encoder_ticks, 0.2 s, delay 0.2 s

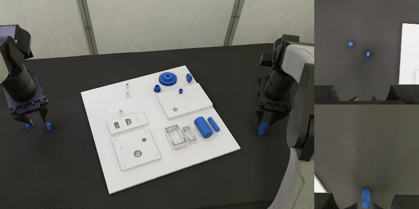R joints -22 107 81 -50 0 1, 334 -384 63, 23 -9 -97, -38 -93 0, 29. L joints -5 104 95 -61 -7 -20, 376 220 142, 34 9 -94, 26 -96 0, 26. Camera -121 -5 711, 66 -10 -75, -16 -99 -1
1802,3264,2969,1479,2049,2054,29,1986,3234,3127,1349,1969,1824,26

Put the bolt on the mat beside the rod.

1931,3292,3105,1440,2048,2075,29,1986,3234,3127,1349,1969,1824,26
